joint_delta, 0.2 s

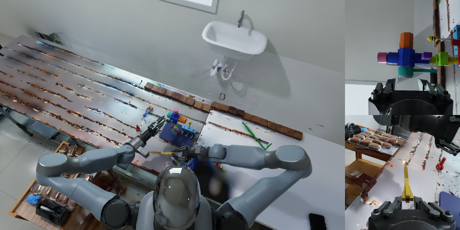R joints -123 -43 66 121 67 7 -7, 383 29 74, 18 81 -56, 98 -7 21, 24. L joints 141 23 -80 -120 3 16 -33, 545 92 194, 80 -60 2, 0 -3 -100, 49. Camera -125 12 1229, 56 2 -83, 7 -100 2

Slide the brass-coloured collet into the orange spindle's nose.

R537560474539410488538487 L500495503496505498499501
